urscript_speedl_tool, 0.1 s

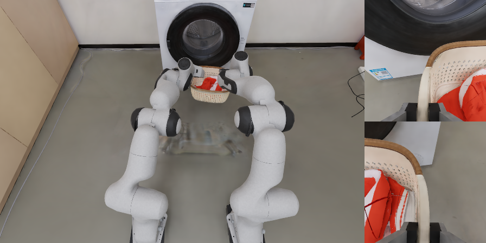R 311 959 980, 8 94 32, 98 -1 -22, 11. L 26 959 1042, 12 81 58, 98 0 -21, 11. Camera 1307, -2 82 57, 100 3 0

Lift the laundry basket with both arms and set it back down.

speedl(in_tool([-0.030, 0.000, 0.082, 0.00, 0.00, 0.00]), a=5) # right
rq_move(255) # right
speedl(in_tool([-0.053, 0.000, 0.070, 0.00, 0.00, 0.00]), a=5) # left
rq_move(255) # left
